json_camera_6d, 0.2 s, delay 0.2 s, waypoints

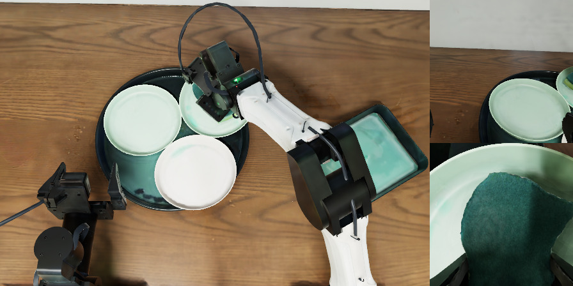R 1 -108 951, -20 -6 98, 64 -77 9, 53. L -238 49 754, 1 -88 48, 100 0 -1, 95. Camera 901, 1 -35 -94
{"right": {"position": [0.001, -0.108, 0.951], "rotation": [-0.743, -0.641, -0.193, 0.637, -0.766, 0.087], "gripper": 0.053}, "left": {"position": [-0.238, 0.049, 0.754], "rotation": [-0.008, -0.481, -0.877, 1.000, 0.001, -0.010], "gripper": 0.095}}

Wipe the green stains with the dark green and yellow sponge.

{"right": {"position": [0.002, -0.112, 0.941], "rotation": [-0.622, -0.760, -0.188, 0.771, -0.636, 0.023], "gripper": 0.012}, "left": {"position": [-0.238, 0.049, 0.754], "rotation": [-0.008, -0.481, -0.877, 1.000, 0.002, -0.010], "gripper": 0.095}}
